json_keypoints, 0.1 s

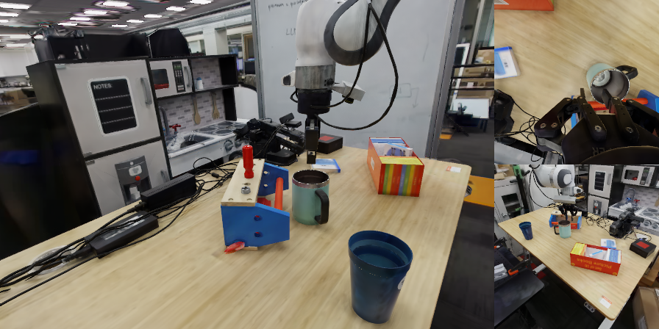R 604 -22 148, 0 1 -100, -42 91 0, 39. Camera 310 562 386, 61 -70 -36, -77 -64 -6
{"arm": {"points": [604.0, -22.9, 267.7, 616.7, -49.1, 147.6, 591.9, 4.6, 147.8]}}

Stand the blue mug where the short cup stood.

{"arm": {"points": [605.2, -22.9, 246.4, 617.5, -49.3, 126.3, 592.7, 4.4, 126.5]}}
